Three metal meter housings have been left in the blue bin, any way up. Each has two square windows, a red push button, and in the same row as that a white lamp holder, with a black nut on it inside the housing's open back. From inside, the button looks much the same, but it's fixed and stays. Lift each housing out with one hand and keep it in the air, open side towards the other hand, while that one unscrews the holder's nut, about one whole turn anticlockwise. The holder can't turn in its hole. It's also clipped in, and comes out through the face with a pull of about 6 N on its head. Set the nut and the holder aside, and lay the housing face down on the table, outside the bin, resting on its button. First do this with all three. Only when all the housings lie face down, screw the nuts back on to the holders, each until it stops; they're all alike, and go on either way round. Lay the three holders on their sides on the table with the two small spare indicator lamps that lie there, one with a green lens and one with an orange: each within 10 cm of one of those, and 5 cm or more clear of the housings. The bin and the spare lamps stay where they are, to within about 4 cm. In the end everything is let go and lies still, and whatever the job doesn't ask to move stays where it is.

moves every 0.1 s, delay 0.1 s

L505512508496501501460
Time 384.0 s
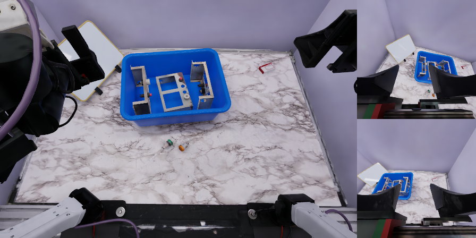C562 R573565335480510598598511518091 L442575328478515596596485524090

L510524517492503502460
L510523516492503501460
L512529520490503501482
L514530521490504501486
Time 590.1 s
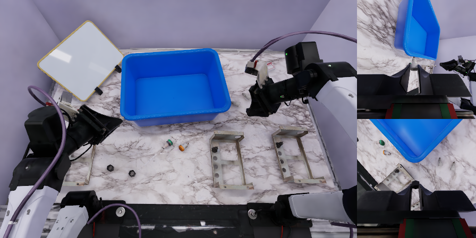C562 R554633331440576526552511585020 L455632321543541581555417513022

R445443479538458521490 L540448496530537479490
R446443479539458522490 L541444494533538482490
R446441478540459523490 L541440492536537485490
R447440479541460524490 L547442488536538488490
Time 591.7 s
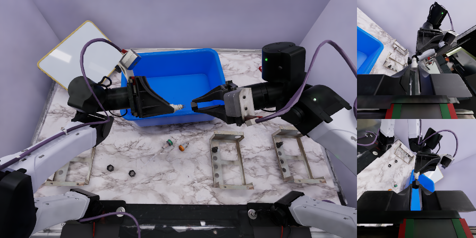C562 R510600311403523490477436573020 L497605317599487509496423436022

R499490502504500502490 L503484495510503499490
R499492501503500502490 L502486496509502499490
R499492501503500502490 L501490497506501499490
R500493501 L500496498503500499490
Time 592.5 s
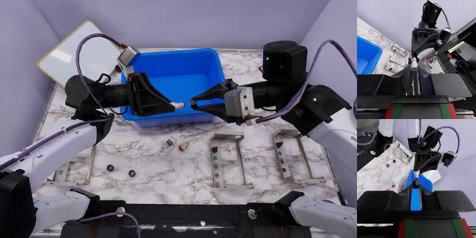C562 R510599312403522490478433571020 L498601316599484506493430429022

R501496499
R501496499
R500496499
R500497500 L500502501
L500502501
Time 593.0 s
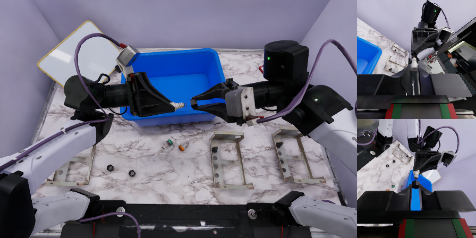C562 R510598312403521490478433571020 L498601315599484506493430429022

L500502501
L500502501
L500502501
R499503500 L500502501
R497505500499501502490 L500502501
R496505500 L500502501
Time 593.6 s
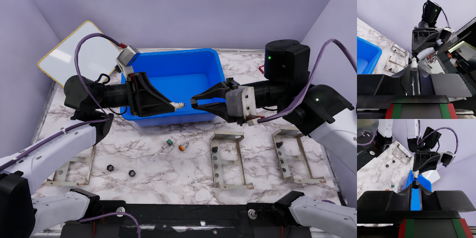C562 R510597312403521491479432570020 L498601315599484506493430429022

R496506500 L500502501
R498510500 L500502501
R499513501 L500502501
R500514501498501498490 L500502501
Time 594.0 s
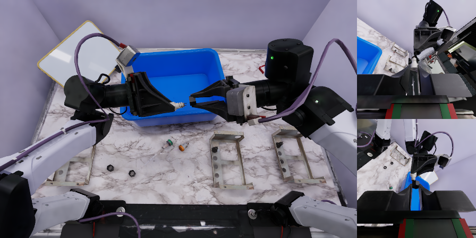C562 R509595312402518491481431569020 L498601315599484506493430429022

R500515500498501498490 L500502500
R498513500498500498490 L500502500
R495509499
R493503500
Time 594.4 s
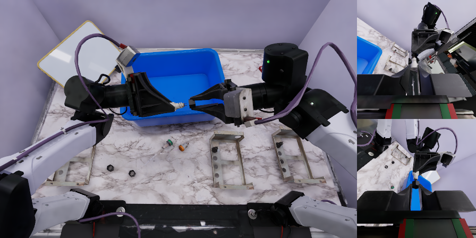C562 R509598312402519491480432571020 L498601315599484506493430429022

R493503500
R495504502
R497505503
R498505503
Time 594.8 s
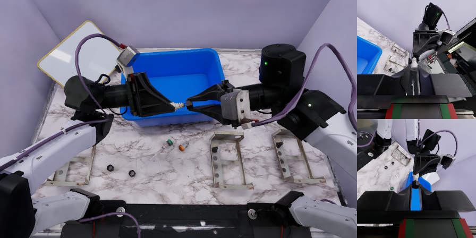C562 R507598311402519491480431570020 L498601315599484506493430429022

R498505503
R498505502
R498505502
R499504502
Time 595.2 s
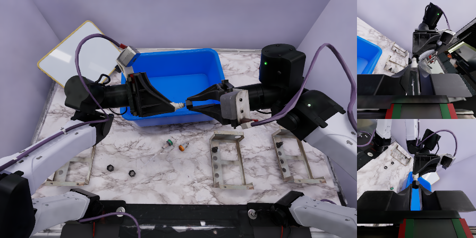C562 R507598311402519491480432570020 L498601316599484506493429429022

R499503502
hold
hold
hold
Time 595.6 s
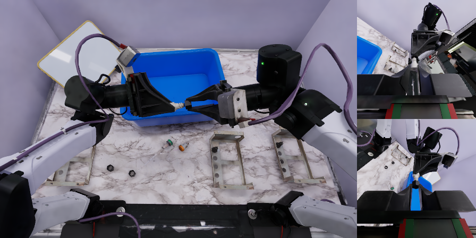C562 R507599312402520491480432571020 L498601316599484506493429429022

hold
R498500500
R495501500
R494501499
R495502500
R497501500
hold
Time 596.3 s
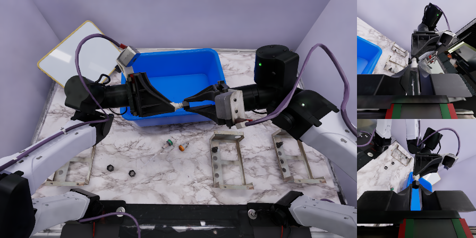C562 R505600312402520491479432570020 L498601316599484506493429429022

hold
hold
hold
R498501500
R497502500
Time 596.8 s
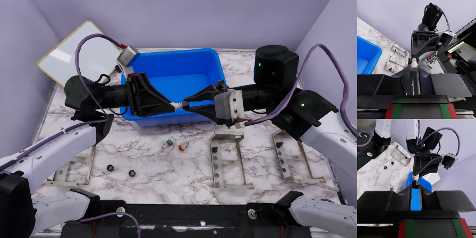C562 R505600312402520491480432571020 L498601316599484506493429429022

R496502500
R496501500
R497500500515498502490 L500499500488503499490
R498499500530495503490 L500498500475505497490
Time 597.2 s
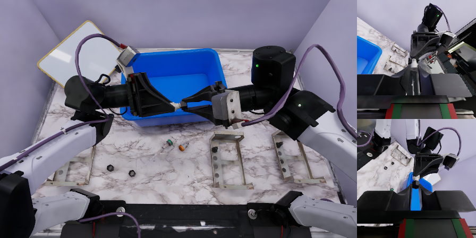C562 R504600312402520491479432570020 L498601315599484506493428431022

R499500500548491505490 L501499500462508496490
R499499498560488507490 L501498500455510494490
R498498497559488507490 L500497499458509494490
R497497496554488507490 L500495498463508493490
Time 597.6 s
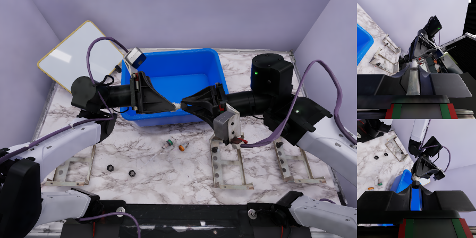C562 R504603312403521492477409534020 L499604317599485506488407466022

R497494496544490506490 L500492496473506494490
R499493497535492505490 L500491496480504495490
R499493497510497503490 L500491497502500497490
R500494497487502500490 L501493498522497500490
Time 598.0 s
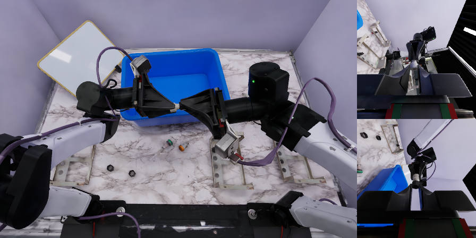C562 R504604312403522492478402502020 L498604317599485506485401491022

R500495497463507497490 L502495499543494503490
R499493496447510495490 L502495500557491505490
R499490496438511494490 L501492499565490507490
R498487497435512494490 L500489500569489507490
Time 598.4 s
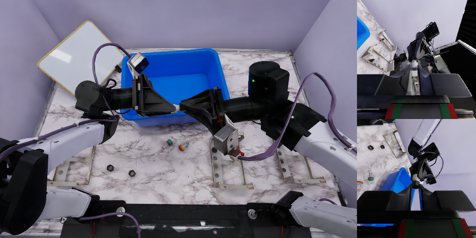C562 R504605312403521492477412541020 L499605316599485507490411456022

R499486497434513494490 L501489500569489508490
R500488497433513493490 L501490500569490508490
R500488498433513493490 L502490501568490508490
R501488499433513493490 L502489502568490508490
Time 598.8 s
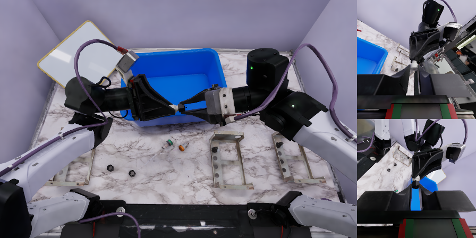C562 R502602312403521491483454587020 L498603315599486508500452412022

R502488500433513493490 L503489502568489508490
R502488499433512494490 L503489501568489508490
R502489499433512494490 L503490501567489508490
R501491499432512493490 L502493500567489508490
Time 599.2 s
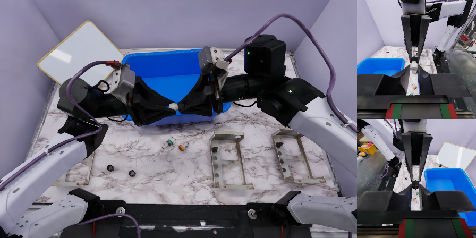C562 R502601314402520493495514599020 L499601314599487509510510401022

R500493499432512493490 L501495500566488507490
R500492500432512493490 L501495500567488507490
R501490499432512494490 L501492500567489507490
R501488500433512494490 L501490500568489507490
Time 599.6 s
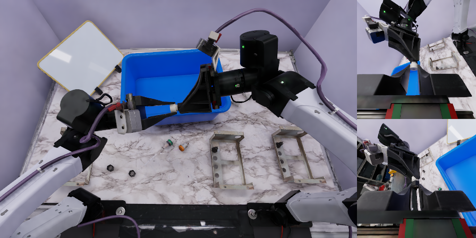C562 R502603316402521493510571569020 L499603313599487511517562423022

R500487501434512495490 L501489500569488507490
R500488500435512495490 L501489500569488507490
R500489500434512495490 L501489499569488507490
R501492500433512495490 L501490498569489507490
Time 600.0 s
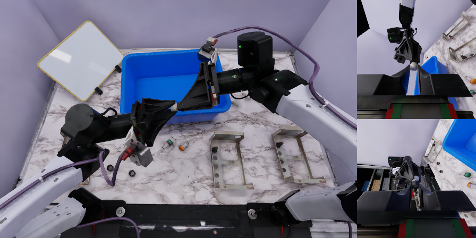C562 R502603318402521494521597513021 L500603312598485513518595473022

R501494499435511496490 L501492498566489506490
R502496499436511495490 L502494498565489506490
R502495498444509496490 L501493498558491505490
R502492496450508497490 L501493497552492505490
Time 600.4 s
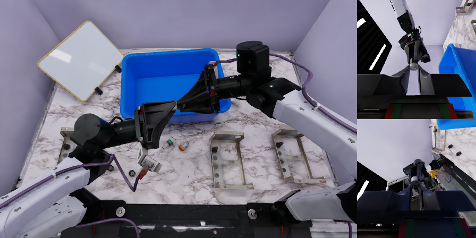C562 R502606319402521495521587455020 L500605314598483515512596526023

R502490494461506498490 L501490494543495504490
R502489492468504499490 L501489493537497503490
R502488492479502500490 L501489492528499502490
R502490493486500500490 L501490492520500501490
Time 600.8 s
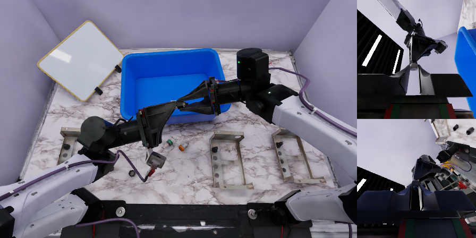C562 R502606319402521495518569430020 L500605315597482515507585553023

R501491493492499500490 L500492492514501501490
R501492493495499500490 L500492492511501501490
R501493494496499500490 L500493492510502501490
R501493494497499500490 L500493493509502500490
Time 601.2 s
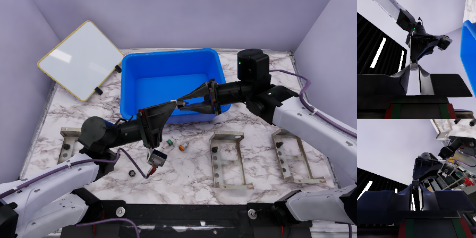C562 R502606318402520494518565426020 L500605314597482515506581558023

R501494494497499500490 L500494493508502500490
R501495495 L500495494506502500490
R501497497 L501497496503502500490
L501499498
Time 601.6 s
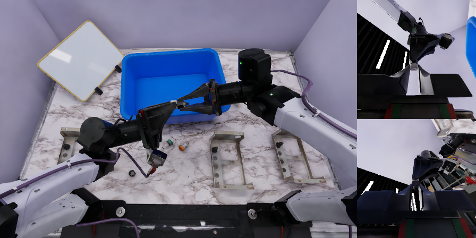C562 R502604317402520493518564425020 L500603313597481513507577563023

hold
hold
hold
hold
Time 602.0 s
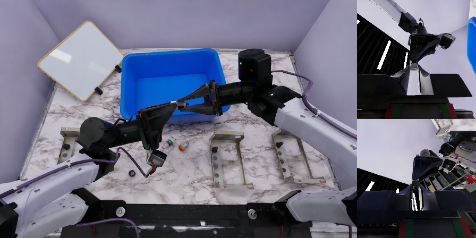C562 R502604316402520492518563424020 L500603312597481512507577563023

L500500501499500500528
L500500501499500500528
L500500501499500500526
R500498502503500501490 L499500503
R499497502504500502490 L499500504
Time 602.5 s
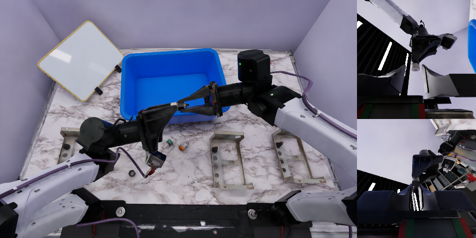C562 R503605316403521492519560423020 L501603311598481509508576564049

R499497502504500502490 L499500504
R499497502504500502490 L499499503
R499497502504500501490 L497500503
R500498502503500501490 L494501502
R500499502513498502490 L495502502488500499500
